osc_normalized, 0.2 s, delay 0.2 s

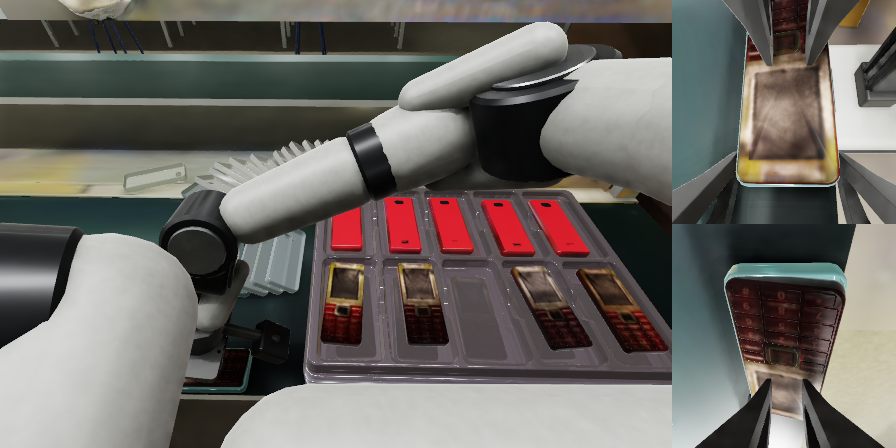R 245 251 42, 0 29 -96, -100 0 0, 19. L 246 317 13, 0 -71 -71, -100 0 -1, 60. Base. Camera 63 61 501, 70 0 -72, 0 -100 0

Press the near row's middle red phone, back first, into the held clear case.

[0.013, 0.005, -0.020, 0.006, 0.001, -0.008, 0.55, 0.000, 0.000, 0.000, 0.000, 0.000, 0.000, -0.11, 0.000, 0.000, 0.000]
